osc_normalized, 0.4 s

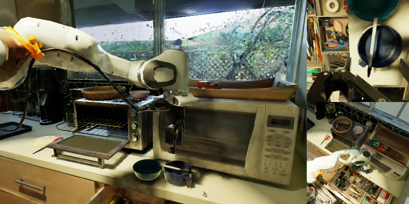R 626 -360 141, -2 0 -100, 100 8 -2, 79. Camera 25 -605 436, 86 48 -19, 48 -88 -1

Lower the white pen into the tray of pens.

[-0.001, 0.003, -0.006, 0.001, 0.004, -0.001, -0.77]
